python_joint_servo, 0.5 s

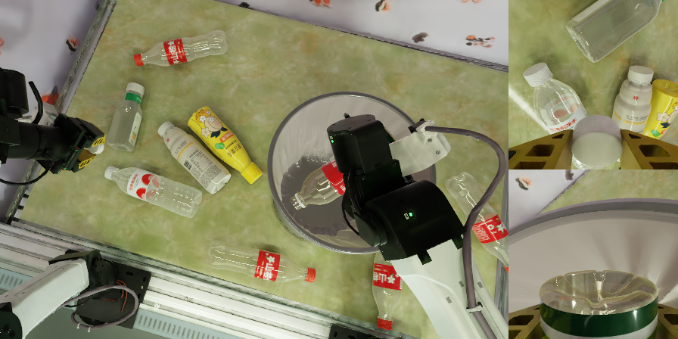R joints 37 89 85 -56 37 70, 355 -165 246, 67 -24 -70, -57 -77 -29, 52. L joints 22 74 63 -66 19 -43, 249 354 158, 31 -21 -93, 85 -38 37, 29. Camera 135 0 773, 24 6 -97, 26 -97 1
right.servo_j([0.641, 1.556, 1.483, -0.981, 0.648, 1.224])
right.gripper.move(0.052)
left.servo_j([0.390, 1.288, 1.093, -1.157, 0.325, -0.759])
left.gripper.move(0.029)

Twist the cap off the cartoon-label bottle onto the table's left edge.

right.servo_j([0.678, 1.646, 1.343, -0.862, 0.720, 1.212])
right.gripper.move(0.037)
left.servo_j([0.491, 1.379, 0.980, -1.026, 0.115, -0.589])
left.gripper.move(0.009)
